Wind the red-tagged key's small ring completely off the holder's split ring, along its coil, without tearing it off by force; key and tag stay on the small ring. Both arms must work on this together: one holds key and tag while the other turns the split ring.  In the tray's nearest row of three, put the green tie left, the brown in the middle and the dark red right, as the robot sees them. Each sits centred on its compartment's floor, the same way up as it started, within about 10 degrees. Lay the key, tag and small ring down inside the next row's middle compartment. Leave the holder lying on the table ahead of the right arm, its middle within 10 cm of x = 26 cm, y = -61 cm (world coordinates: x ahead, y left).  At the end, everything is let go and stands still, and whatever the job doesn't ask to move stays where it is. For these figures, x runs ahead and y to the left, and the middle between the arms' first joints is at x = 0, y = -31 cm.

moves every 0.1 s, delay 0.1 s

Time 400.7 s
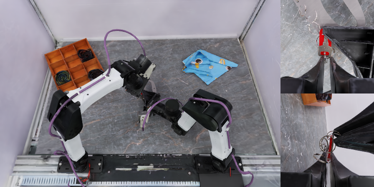C561 R493709374416505554511404526007 L488703367519593531584501446009

L500497501
L500497501
L500498501
hold
hold
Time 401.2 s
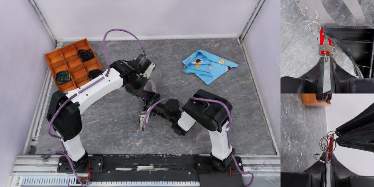C561 R493709374416505554511404526007 L488703367520593532584501446009

hold
L501500501500499501491
L501500501500499500491
hold
hold
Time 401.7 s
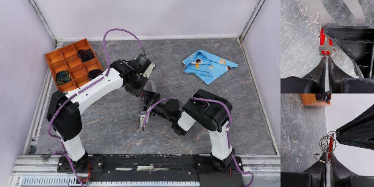C561 R493709374416504554511404525007 L488702368519593532584501446003

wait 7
R500499501502500498495 L501502501498500502497
R501498501505500496495 L501503501496500503497
R501498501507500495495 L501505501494500504497
R501498501508500493495 L501507500493500504497
R500498501509499493495 L501507499492500504497
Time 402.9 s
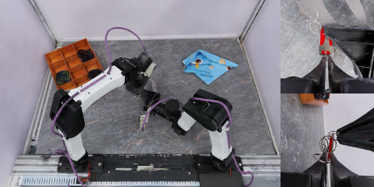C561 R493708375417504555510403521007 L488702368517594529584502446003

R500497501510499492495 L500507499492500504497
R500497500510499492495 L500507499491500504497
R499496500510499492495 L500507498491500504497
R499496500510499492495 L500507498491500504497
R499496499510498493495 L500507498491500504497
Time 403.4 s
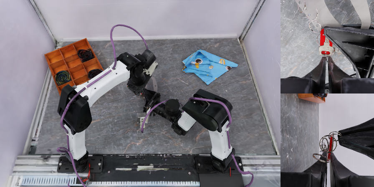C561 R494707375417504556502401511007 L489702368511597522584503446003

R499495499511498493495 L500507498491501504497
R498495499511498493495 L500507498490501504497
R498495498509498494495 L499507498492501502497
R497496498506498496495 L498507497494501501497
R497497497504497497495 L498507496495501501497
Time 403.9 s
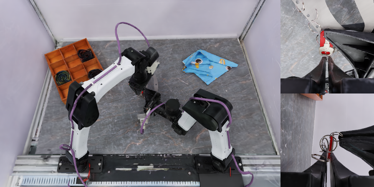C561 R494706376418505557496400502007 L489702369507599516584503446003

R497497497503497498495 L498506496496501501497
R496498497503497498495 L498506496496501501497
R496497497502497499495 L498506496497501501498
R497497497502497499495 L498506497497501501498
R497497498 L498505497
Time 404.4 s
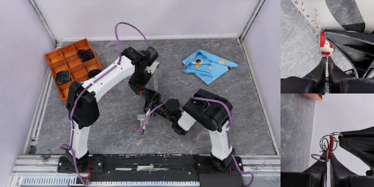C561 R494706376418505556494400500007 L489702369507599514585502447003

R497497498 L499504498
R498496499 L499503498
R499495499 L500502499
R499495500
R500495500
